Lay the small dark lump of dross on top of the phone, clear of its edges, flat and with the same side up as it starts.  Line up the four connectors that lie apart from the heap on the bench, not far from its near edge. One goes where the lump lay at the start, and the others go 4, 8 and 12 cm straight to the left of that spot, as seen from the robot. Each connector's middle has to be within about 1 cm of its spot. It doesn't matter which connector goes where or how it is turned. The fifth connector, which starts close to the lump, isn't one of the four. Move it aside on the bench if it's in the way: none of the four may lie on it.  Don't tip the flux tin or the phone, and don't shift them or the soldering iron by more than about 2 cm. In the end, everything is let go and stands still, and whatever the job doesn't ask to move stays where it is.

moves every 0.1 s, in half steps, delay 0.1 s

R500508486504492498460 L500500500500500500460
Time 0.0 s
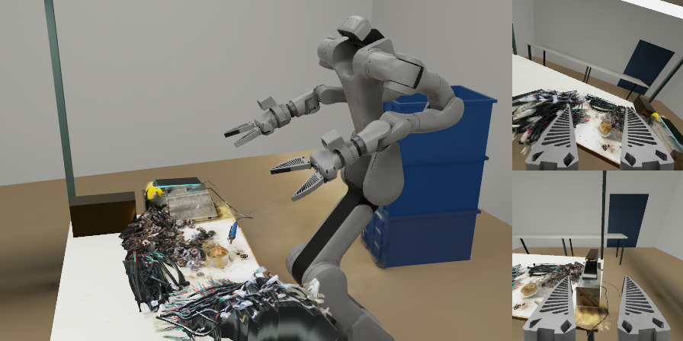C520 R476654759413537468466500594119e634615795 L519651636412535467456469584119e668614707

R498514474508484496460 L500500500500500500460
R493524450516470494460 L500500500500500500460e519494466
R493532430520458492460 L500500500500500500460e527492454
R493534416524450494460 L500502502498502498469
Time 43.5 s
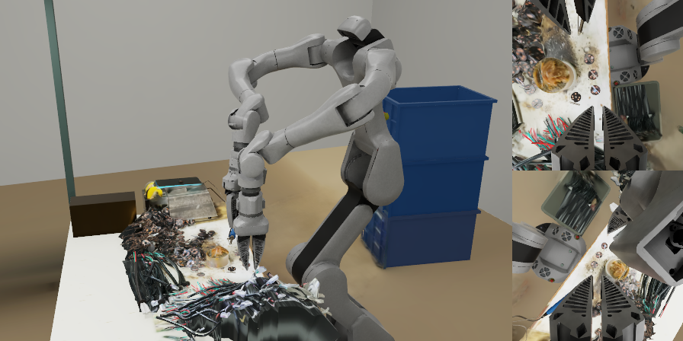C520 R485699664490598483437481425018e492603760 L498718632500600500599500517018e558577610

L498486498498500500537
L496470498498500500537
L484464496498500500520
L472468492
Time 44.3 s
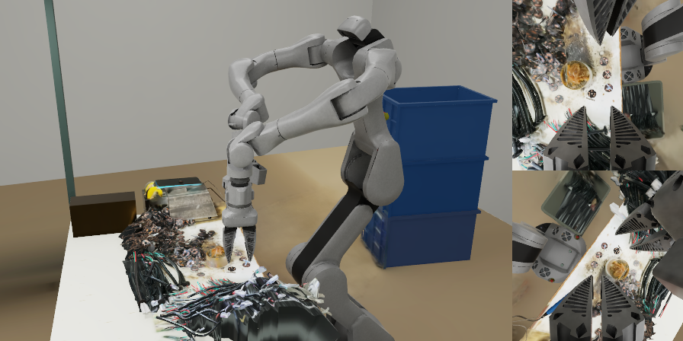C520 R485699664490598483437481425018e492603760 L484709629497600498598503517054e552574614

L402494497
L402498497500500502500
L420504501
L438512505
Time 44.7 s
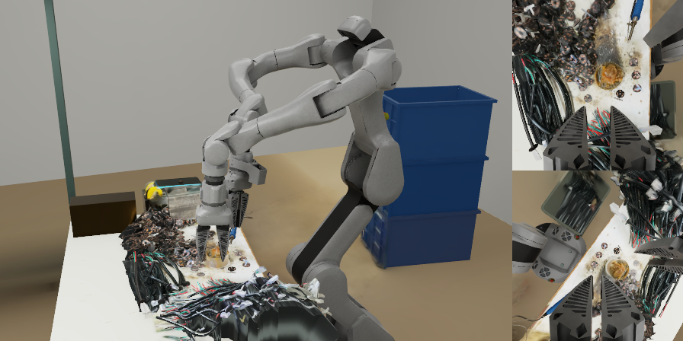C520 R485699664490598483437481425018e492603760 L465708627494600497598506517054e542577623

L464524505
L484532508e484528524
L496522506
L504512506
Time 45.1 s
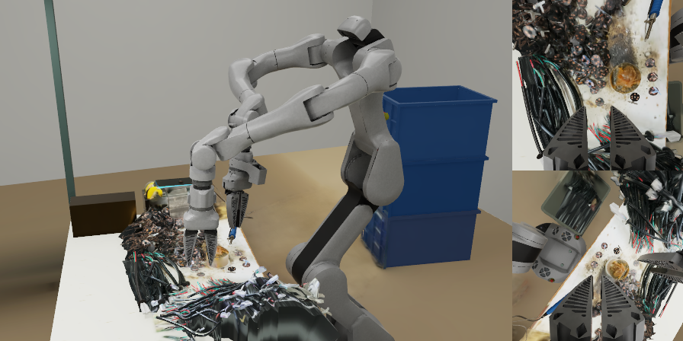C520 R485699664490598483437481425018e492603760 L460712627494600497598506517054e537581630

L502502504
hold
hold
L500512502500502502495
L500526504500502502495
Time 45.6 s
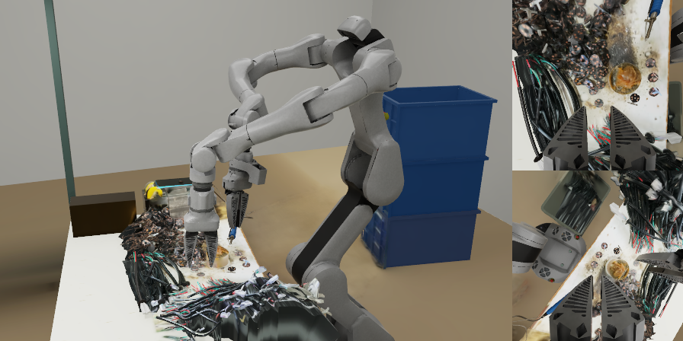C520 R485699664490598483437481425018e492603760 L460713628494600497598506517053e536583630

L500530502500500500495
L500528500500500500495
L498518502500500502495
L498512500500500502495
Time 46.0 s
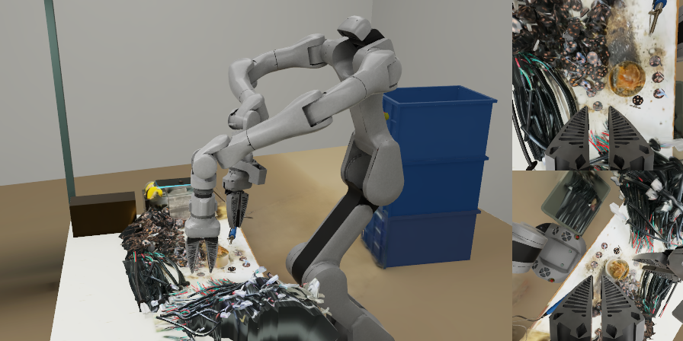C520 R485699664490598483437481425018e492603760 L460718628494600497598506516045e536585632

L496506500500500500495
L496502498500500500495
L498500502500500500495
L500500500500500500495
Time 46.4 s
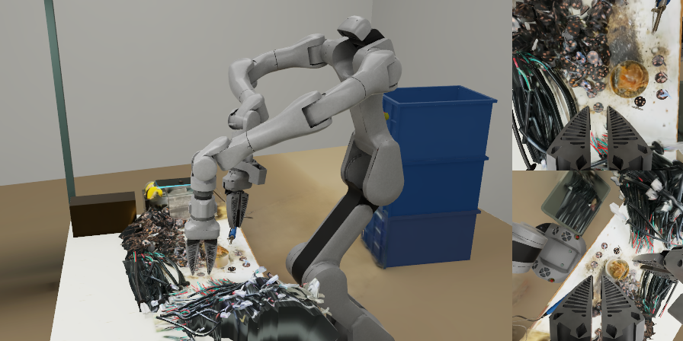C520 R485699664490598483437481425018e492603760 L460719628494600497598507516037e535586632

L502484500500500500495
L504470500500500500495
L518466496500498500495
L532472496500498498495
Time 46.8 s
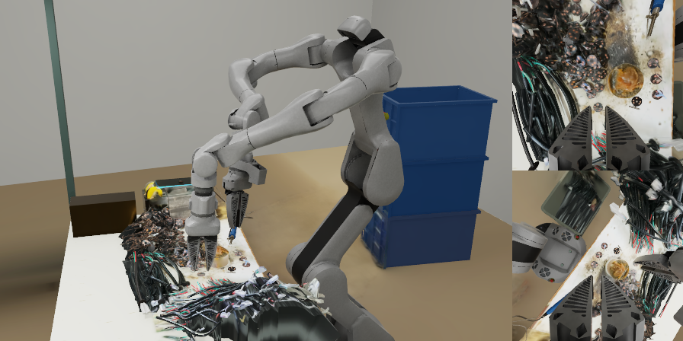C520 R485699664490598483437481425018e492603760 L461716629494600498599506515030e537584630

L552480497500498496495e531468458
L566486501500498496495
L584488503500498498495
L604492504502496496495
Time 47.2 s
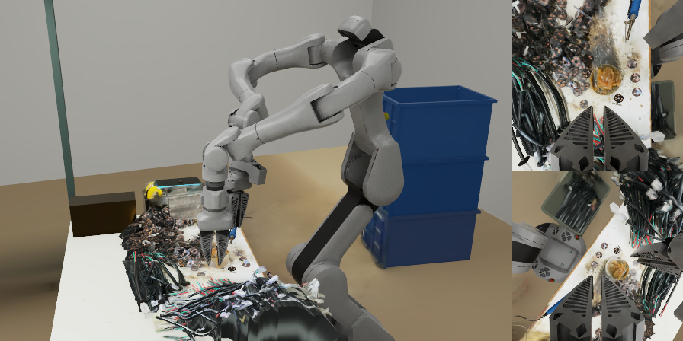C520 R485699664490598483437481425018e492603760 L475712631497600498599504515021e545578620

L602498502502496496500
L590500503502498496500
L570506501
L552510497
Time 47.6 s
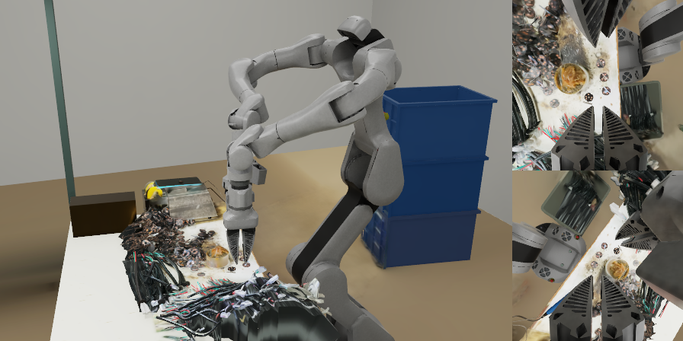C520 R485699664490598483437481425018e492603760 L493713633500600500599500515018e555576612

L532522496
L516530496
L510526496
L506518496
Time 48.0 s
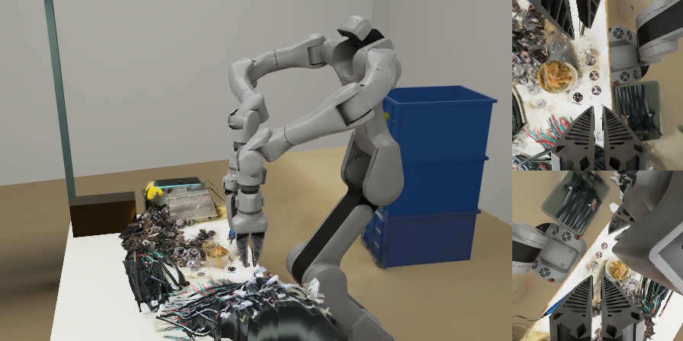C520 R485699664490598483437481425018e492603760 L498717633500600499599500516018e558577610

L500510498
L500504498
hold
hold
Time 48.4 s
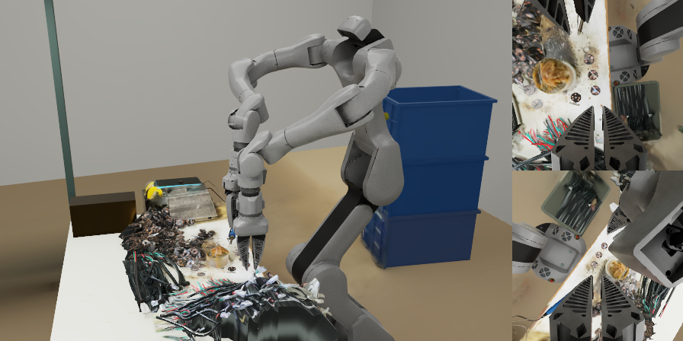C520 R485699664490598483437481425018e492603760 L498718632500600499599500516018e557577610

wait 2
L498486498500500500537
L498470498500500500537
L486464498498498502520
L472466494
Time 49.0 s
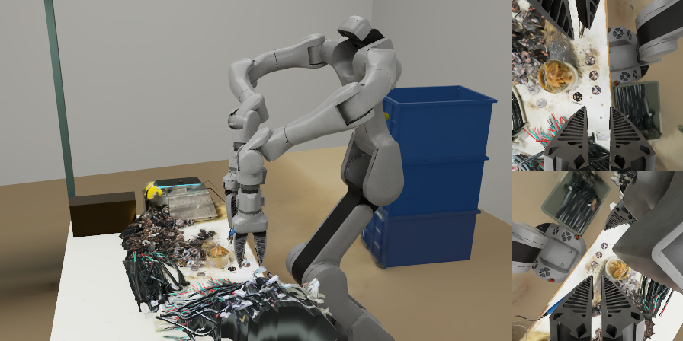C520 R485699664490598483437481425018e492603760 L497714632499600499599501516054e557576610

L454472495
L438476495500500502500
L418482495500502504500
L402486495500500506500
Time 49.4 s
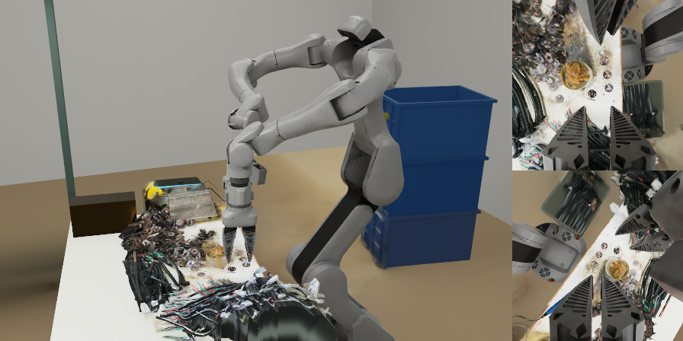C520 R485699664490598483437481425018e492603760 L484709629497600497599503517054e552575614

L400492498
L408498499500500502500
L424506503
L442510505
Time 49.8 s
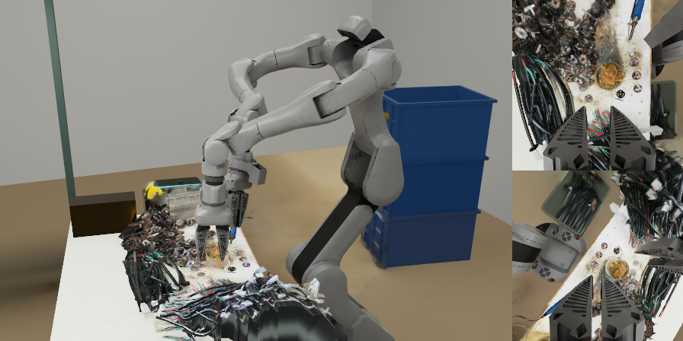C520 R485699664490598483437481425018e492603760 L465708627494600496598507517054e542577623

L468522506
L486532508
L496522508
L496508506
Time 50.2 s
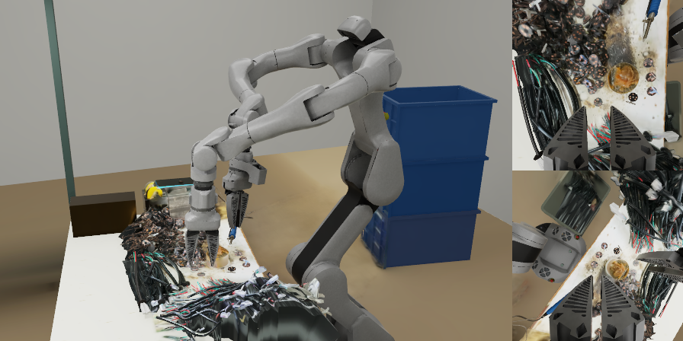C520 R485699664490598483437481425018e492603760 L461713628495600497598506517054e537581629

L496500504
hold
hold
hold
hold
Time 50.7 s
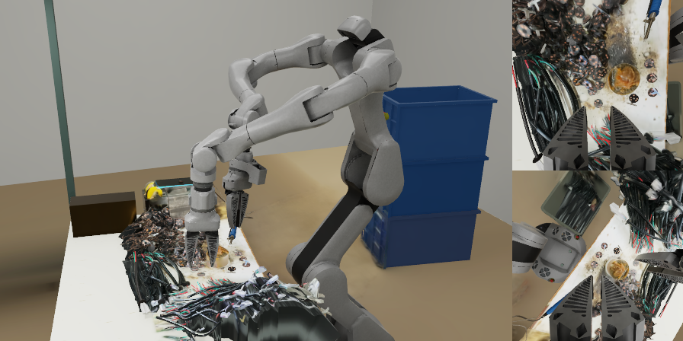C520 R485699664490598483437481425018e492603760 L461713628495600497598506517054e536582630

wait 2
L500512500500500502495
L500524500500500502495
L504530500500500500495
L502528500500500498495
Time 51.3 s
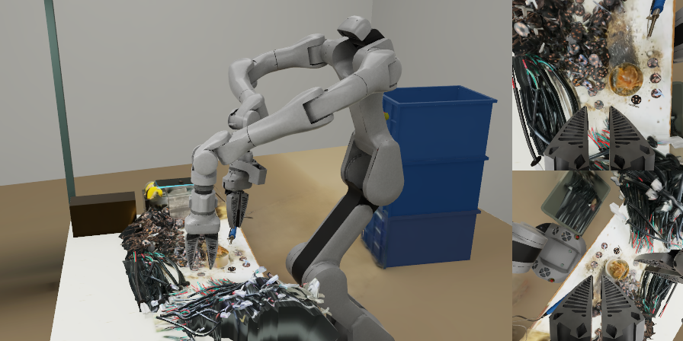C520 R485699664490598483437481425018e492603760 L460716628494600497598507517049e536583631

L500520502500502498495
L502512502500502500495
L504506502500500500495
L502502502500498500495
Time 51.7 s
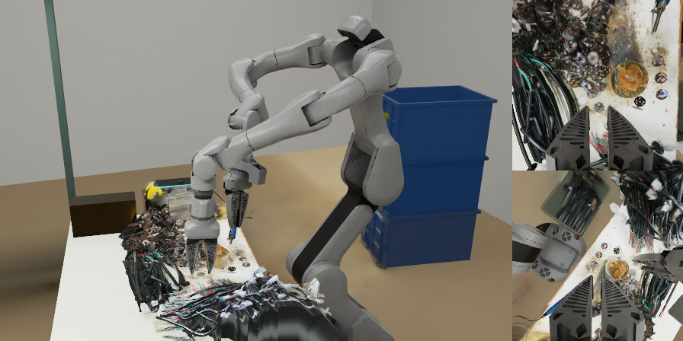C520 R485699664490598483437481425018e492603760 L460719628494600497599507516040e535586633

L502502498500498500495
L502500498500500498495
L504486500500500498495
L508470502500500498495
